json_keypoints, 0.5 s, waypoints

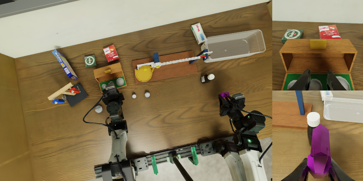R 271 -302 137, 86 1 -51, 2 -100 1, 24. L 458 247 120, 93 6 -37, 6 -100 0, 17. Camera 330 135 935, 9 -1 -100, -22 -97 -1
{"right": {"points": [167.7, -302.9, 198.4, 270.1, -279.6, 136.4, 271.0, -323.6, 136.9]}, "left": {"points": [346.6, 240.3, 165.2, 458.8, 228.3, 120.3, 456.6, 265.6, 120.3]}}

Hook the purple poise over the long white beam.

{"right": {"points": [222.4, -204.5, 256.4, 329.7, -197.0, 202.3, 329.2, -217.0, 202.3]}, "left": {"points": [346.6, 240.3, 165.0, 458.7, 228.6, 120.1, 456.5, 265.4, 120.1]}}
